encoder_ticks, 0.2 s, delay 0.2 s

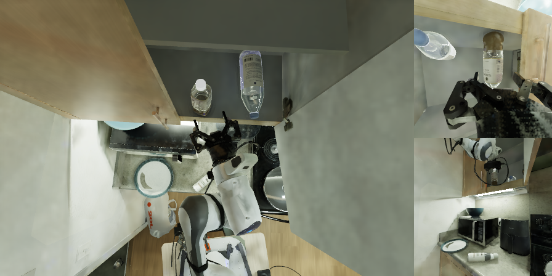R joints 8 -1 -15 -81 34 151 -33, 720 -57 777, 96 15 -24, -16 99 0, 88. Camera 533 -22 1406, 19 -3 -98, -14 -99 1
2144,2037,1874,1126,2432,3769,1671,88

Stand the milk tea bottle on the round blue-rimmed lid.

2138,2140,1870,1246,2457,3759,1677,88
